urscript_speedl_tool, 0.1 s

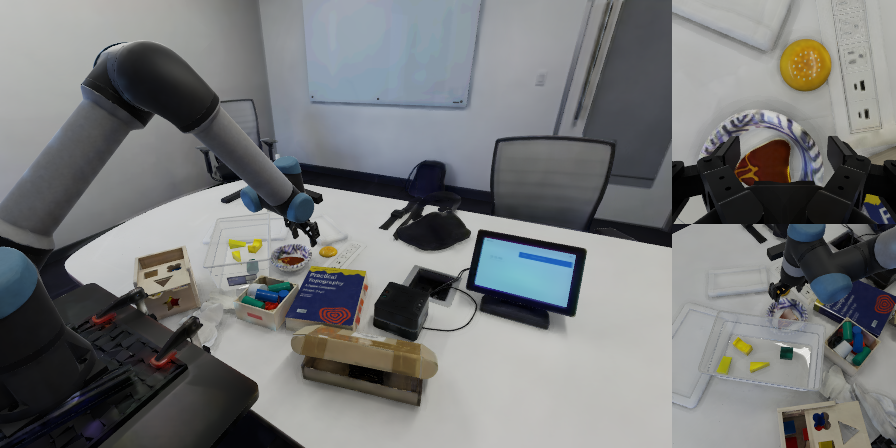R -128 567 967, 9 98 17, 77 4 -64, 77. Camera 656, -2 47 88, 100 3 0

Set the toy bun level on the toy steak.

speedl(in_tool([0.124, 0.052, 0.098, 0.24, 0.52, -0.55]), a=5)
rq_move(25)
